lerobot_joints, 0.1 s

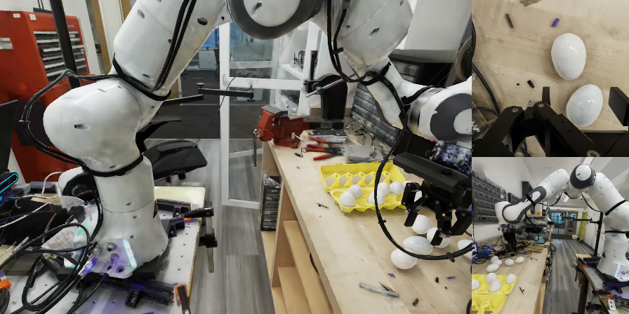R joints -8 40 8 -90 -13 122 -6, 666 -36 85, -13 -10 -99, -22 97 -7, 64. Camera 207 -469 497, 4 89 -44, 100 -4 2
{"j1.pos": -8.1, "j2.pos": 40.1, "j3.pos": 8.4, "j4.pos": -89.7, "j5.pos": -13.3, "j6.pos": 122.3, "j7.pos": -6.1, "grip.pos": 73}

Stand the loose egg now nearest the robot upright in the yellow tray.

{"j1.pos": -6.0, "j2.pos": 48.9, "j3.pos": 8.2, "j4.pos": -73.7, "j5.pos": -14.1, "j6.pos": 104.7, "j7.pos": -11.8, "grip.pos": 73}
